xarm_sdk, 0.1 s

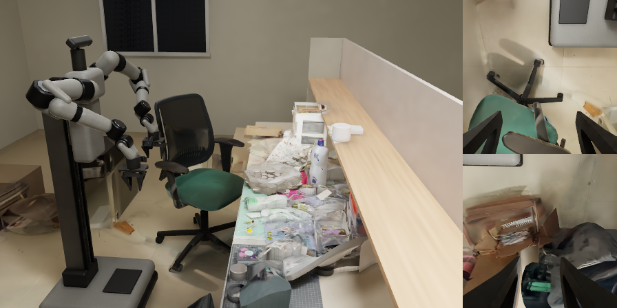R 354 -310 156, 0 0 -100, 100 0 0, 35. L 302 140 123, 0 0 -100, -100 0 0, 67. Base. Camera 904 -1780 856, -10 93 -34, 99 11 0
right.set_servo_cartesian([353.7, -310.1, 156.1, -180.0, 0.0, 89.7])
right.set_gripper_position(335)
left.set_servo_cartesian([301.9, 139.6, 123.3, 179.9, -0.2, -90.0])
left.set_gripper_position(635)
base.move(0.0, 0.0, 0.0)

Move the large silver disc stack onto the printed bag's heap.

right.set_servo_cartesian([353.7, -310.2, 156.2, -180.0, 0.0, 89.8])
right.set_gripper_position(333)
left.set_servo_cartesian([301.8, 139.6, 123.3, 179.8, -0.2, -90.0])
left.set_gripper_position(647)
base.move(9.2, -0.3, 0.0)
